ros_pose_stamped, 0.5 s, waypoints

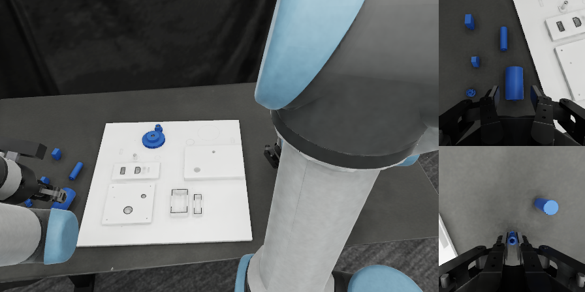R 384 -243 37, 0 0 -100, -36 -93 0, 11. L 371 301 75, 40 -15 -91, -36 -93 0, 44. Camera -130 2 726, 67 -10 -74, -15 -99 0
right_pose: {position: {x: 0.3837, y: -0.2427, z: 0.0369}, orientation: {x: -0.983, y: 0.183, z: -0.001, w: 0.002}}
right_gripper: {position: 0.0113}
left_pose: {position: {x: 0.3713, y: 0.3013, z: 0.0753}, orientation: {x: 0.959, y: -0.179, z: 0.214, w: 0.041}}
left_gripper: {position: 0.0438}

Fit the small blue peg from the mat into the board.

right_pose: {position: {x: 0.3837, y: -0.2431, z: 0.0612}, orientation: {x: -0.983, y: 0.183, z: -0.001, w: 0.001}}
right_gripper: {position: 0.0000}
left_gripper: {position: 0.0437}
